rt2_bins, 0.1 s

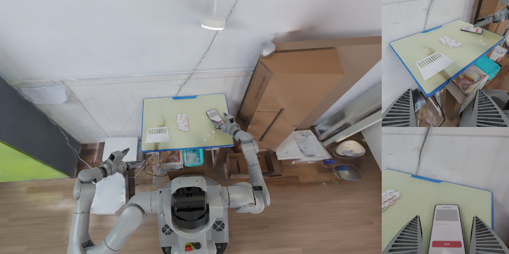R 602 -224 62, 80 36 -49, 41 -91 0, 101. L 319 321 149, 57 -49 -66, -65 -76 1, 119. Camera -139 -15 1327, 47 -1 -88, -6 -100 -2

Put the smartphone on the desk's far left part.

0 129 129 126 128 128 128 42 128 129 128 128 128 126 2
